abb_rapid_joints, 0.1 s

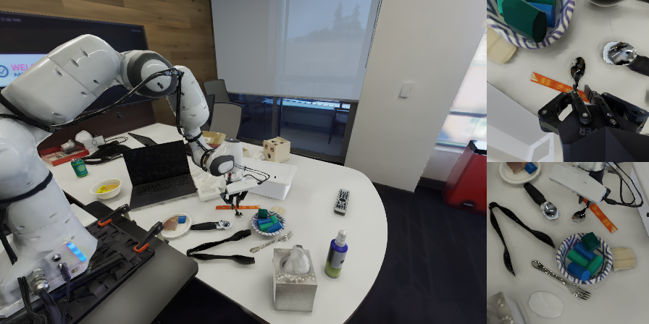R joints -18 56 1 -106 -1 161 -71, 563 -170 33, -2 1 -100, -80 60 2, 24. Camera -64 -622 671, 75 47 -46, 51 -86 -4
MoveAbsJ [-18.1,56.0,0.9,-105.8,-0.6,161.1,-71.4], vmax, fine, tool0;
g_MoveTo 24.1;

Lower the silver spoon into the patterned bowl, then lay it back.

MoveAbsJ [-17.6,58.7,0.6,-103.8,-0.9,162.6,-71.3], vmax, fine, tool0;
g_MoveTo 24.4;
